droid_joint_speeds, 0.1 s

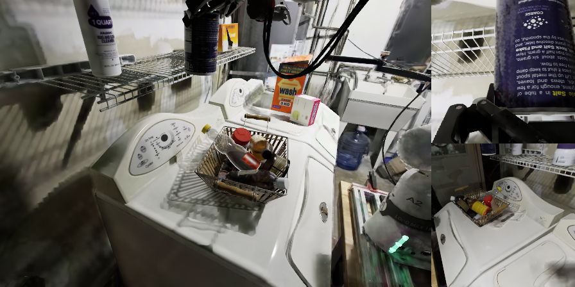R joints -57 -35 59 -116 24 148 6, 639 117 454, 77 -13 -62, 16 99 0, 84. Camera 345 629 467, 34 -79 -51, -90 -43 6

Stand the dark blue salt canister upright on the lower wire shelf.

[-0.11, 0.06, 0.08, 0.06, -0.02, 0.00, 0.01, 0.50]
